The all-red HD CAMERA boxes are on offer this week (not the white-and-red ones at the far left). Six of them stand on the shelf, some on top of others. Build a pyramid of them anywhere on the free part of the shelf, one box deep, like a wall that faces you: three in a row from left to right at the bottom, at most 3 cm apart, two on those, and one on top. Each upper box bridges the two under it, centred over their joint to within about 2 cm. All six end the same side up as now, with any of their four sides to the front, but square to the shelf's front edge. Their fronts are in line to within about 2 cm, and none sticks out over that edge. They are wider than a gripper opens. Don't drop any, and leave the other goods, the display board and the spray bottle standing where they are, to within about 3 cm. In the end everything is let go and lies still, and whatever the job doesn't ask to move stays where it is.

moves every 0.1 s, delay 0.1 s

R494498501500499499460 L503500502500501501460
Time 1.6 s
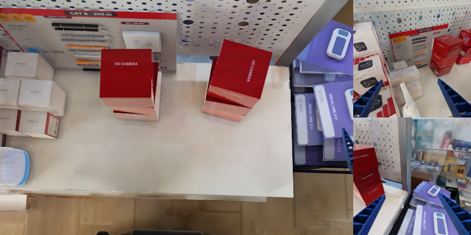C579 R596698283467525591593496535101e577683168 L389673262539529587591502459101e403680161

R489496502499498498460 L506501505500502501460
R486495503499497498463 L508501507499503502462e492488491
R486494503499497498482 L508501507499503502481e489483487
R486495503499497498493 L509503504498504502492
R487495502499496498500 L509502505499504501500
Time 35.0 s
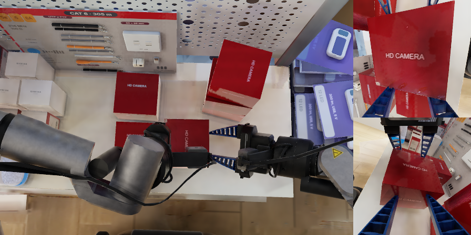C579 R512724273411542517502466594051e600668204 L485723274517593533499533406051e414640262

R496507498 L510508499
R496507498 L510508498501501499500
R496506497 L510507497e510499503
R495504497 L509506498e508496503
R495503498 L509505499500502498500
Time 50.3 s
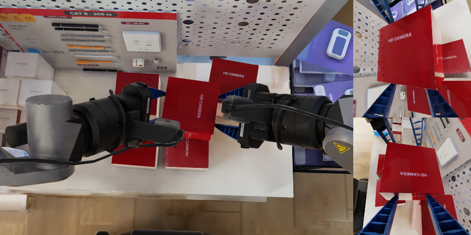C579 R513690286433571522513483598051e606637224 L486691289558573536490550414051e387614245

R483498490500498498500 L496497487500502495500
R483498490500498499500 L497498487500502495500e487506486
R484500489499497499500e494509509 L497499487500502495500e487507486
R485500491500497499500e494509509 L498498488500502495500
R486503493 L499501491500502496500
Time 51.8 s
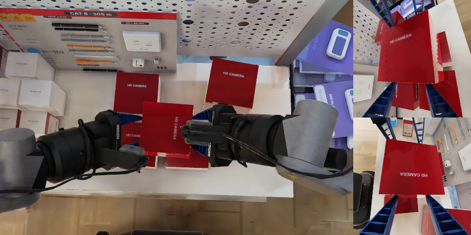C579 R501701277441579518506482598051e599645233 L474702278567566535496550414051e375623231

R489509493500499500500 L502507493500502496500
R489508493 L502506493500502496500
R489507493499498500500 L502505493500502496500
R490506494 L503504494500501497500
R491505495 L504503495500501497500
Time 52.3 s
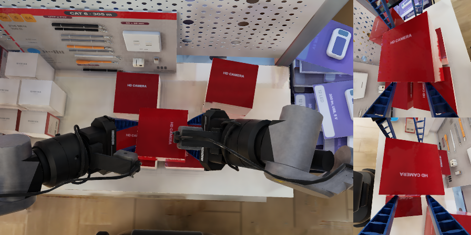C579 R499706275443580517504483598051e597648234 L471708276568564535497550413051e373626229

R492505495 L504502495500502497500
R492504495500499501500 L504501495500502497500
R491503495 L504501495501502497500
R492503495 L505500495501501497500
R492502495500499501500 L505500496500501497500
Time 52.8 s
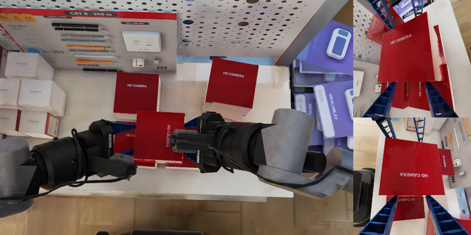C579 R497709274444581517504482598051e595651235 L469711275569563535498550414051e372628227

R493501496 L506498496500502498500
R494501496 L507498497500502498500
R495501497 L508499497500502498500
R495502497 L508500497500502497500
R494502497e497508499 L507500497501502498500
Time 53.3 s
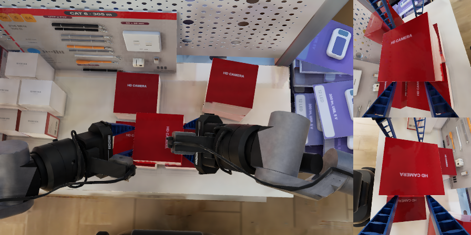C579 R497711274444581517503482598051e595652235 L469713274570563534498550413051e372630226

R494502498e497508499 L507499498
R494502498 L507499498
R495501498 L507499498
R495501498 L508498498500501497500
R495501498 L508498498500501497500
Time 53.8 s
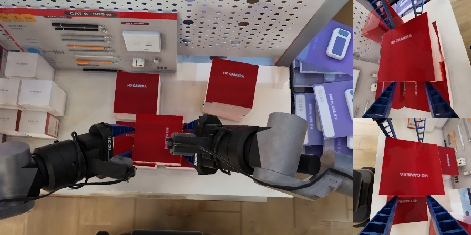C579 R496713274444581517503482598051e594654235 L469715274570563535498550413051e372632226

R495501498 L508498498
R495502498 L508498498
R494502498 L507499498
R494500497 L507498498
R493498496 L506498498
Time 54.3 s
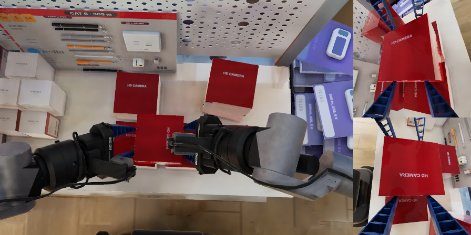C579 R497714274445582517504482598051e594655234 L469716274570562535498550414051e372633226

R493498496 L506498497
R493497496 L506498497
R493497496 L506497497
R493497496 L506497497
R493497496 L506497498
R493497496 L506497497
R499499497 L501499498
R504501498 L495501499
R504502498 L496501499
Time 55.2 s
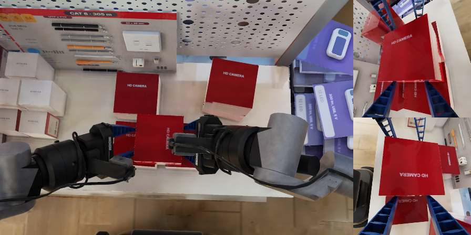C579 R497714274443581516503482598051e595654234 L469716274571561534498550414051e372633226

R506500500 L494499501
R508498500 L494497501
R506490500 L495490501
R503484500 L497484501
R503469501 L499468501
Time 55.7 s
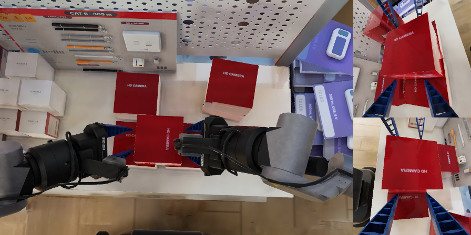C579 R499712273443580516503483598051e597652232 L466713274571561534498550413051e371628224

R504459501 L498458501
R504466504 L501465504501501501500
R505479506e503493499 L504478506
R509492507500500502500e506499492 L508490508500500503500
R510499508500501504500 L510497509498499504500
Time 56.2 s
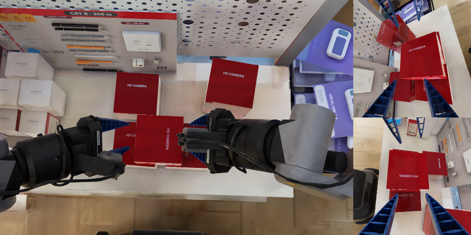C579 R501698274442580516502482598051e599645233 L466700275570563534498549413051e373614225

R513503509499502504500 L513499509498500504500
R513503508499501504500 L512499510498500504500e506506515
R513503509500502503500 L512499510498499504500e506508514
R513503509500502503500 L512500509497498503500
R513502509500501504500 L512500510498500504500
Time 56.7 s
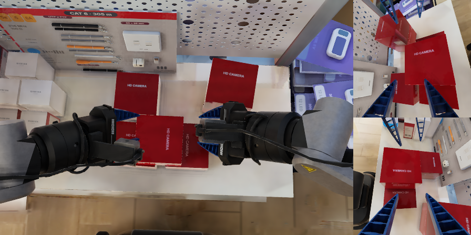C579 R506698278437576516504482598051e603644227 L472700280565569532496545411051e377615233

R513502509499501504500 L512498511499500504500
R513503509499502503500 L512499511499500504500
R512503509500502503500 L513499511498500504500
R512503508500501504500 L513499511499500504500
R513503509500501504500 L512499511499500504500e513503516
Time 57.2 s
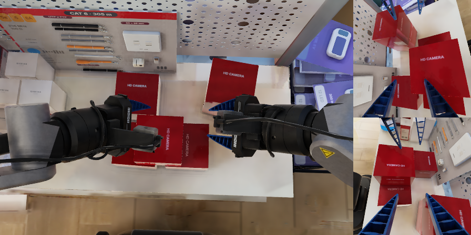C579 R511699282432571517506482598051e605644223 L477700284559575529494541409051e384614242

R513503509500502503500 L512499510498500504500e513504515
R513503509500502503500 L513499510498499503500
R512502509500501504500 L513499510498499504500
R513503509499502504500 L513499511498500504500
R508502505 L509498508
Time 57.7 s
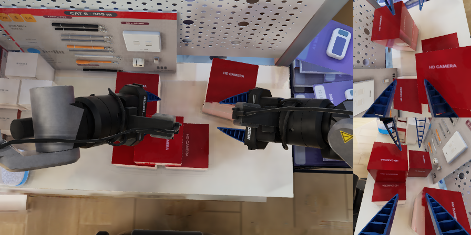C579 R517700287427566518508482598051e606646220 L483701289553581527492536407051e391615249

R507502505500501502500 L508499507500500502500
R508502506500500503500 L510500508499500504500
R511503508500501504500 L513499510498500504500
R511503509500501504500 L513498511499500504500
R512503508500501504500 L513498511499500504500
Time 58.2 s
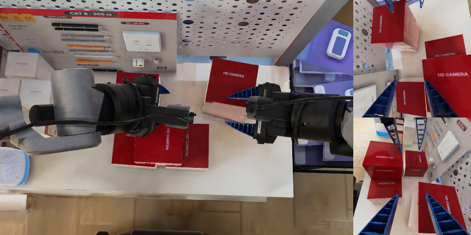C579 R522700290424562519510482598051e606648218 L487701293548584525490533406051e399614255

R511503508500501504500 L513498510498500504500
R512503508499502504500 L513499511498500504500
R511502508499502504500 L513499511499500504500
R507502505 L509499507
R507502505500501502500 L509498506499500503500
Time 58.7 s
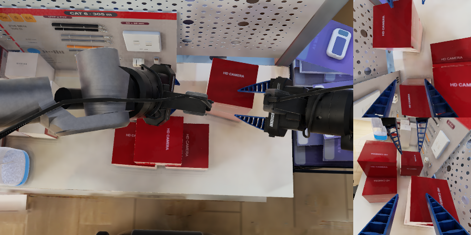C579 R527701294421557520513483598051e605652217 L493702298541588522488529405051e409614260

R509502507500500503500 L510499508498500504500
R511502509500501504500 L514498511499501504500e520506508
R510501509501501504500 L513499511499500504500
R511502508500501504500 L513500508498500504500
R510503507500501503500 L512500508498500504500
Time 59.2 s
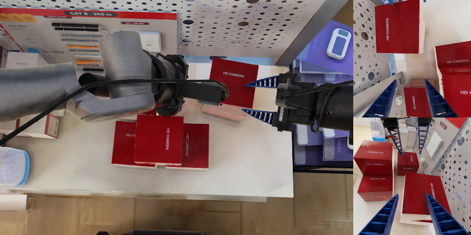C579 R531702297418552521514482597051e603655218 L497702302534592520486526404051e418616263

R509502508500501503500 L512499508499500503500
R508500507500501503500 L510499508499500503500
R507500507500501503500 L509499507
R505500505 L508498505500500501500
R504501504501500502500 L506499504499501502500
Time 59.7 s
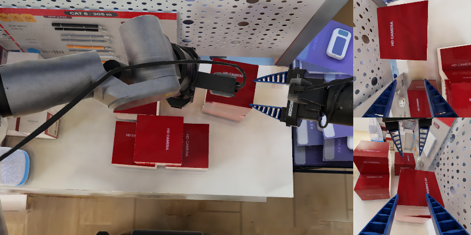C579 R536703300415549522516483597051e602657219 L501702305529594518485523404051e427617265

R504501504 L507499504499501502500
R505501504500501502500 L507499505500500502500
R504500504 L507499504
R504501504 L506499503499500502500
R503501503500500502500 L505500503
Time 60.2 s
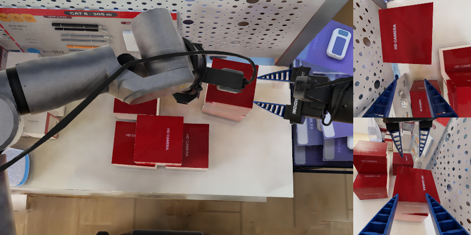C579 R538704302414546523517483597051e600659220 L504703307525595516484521404051e433618266

R503501503 L506499503
R503501503 L505499503500500501500
R503499503 L505499502
R502500502500500501500 L505499502500501501500
R502501502501500502500 L504499502
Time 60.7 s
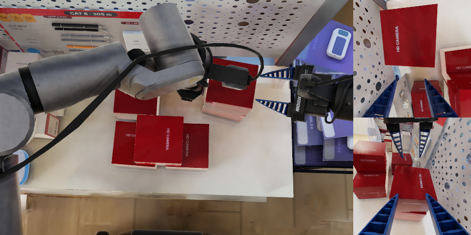C579 R539704303414545523517483597051e599659222 L505703309523596515483520403051e437619266

R503501503 L505499502499500501500
R503500503 L505499503
R503500503500501501500 L505499503500500501500
R502500502 L505499502
R503501502500500502500 L505499502500501501500
